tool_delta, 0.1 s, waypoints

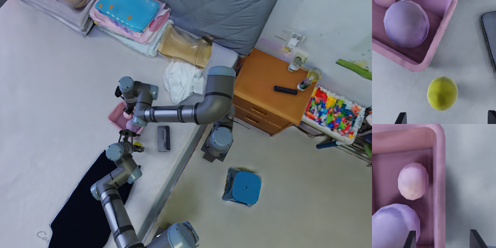R -311 1316 467, -6 100 -8, 62 10 77, 58. L -301 1283 229, 4 97 25, 99 0 -16, 82. Camera 1445, 0 96 27, 100 0 0

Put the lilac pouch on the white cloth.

R500500490500500501499 L501500488500500501505
